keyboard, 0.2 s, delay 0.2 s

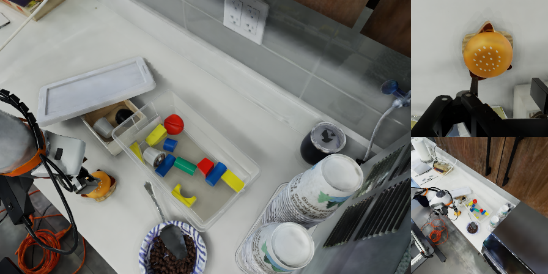R -280 621 226, 11 98 17, -61 -7 79, 63. Camera 707, 0 89 46, 100 0 0

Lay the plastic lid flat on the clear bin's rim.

> a4 r13 w47 k3 e3 j1 x13
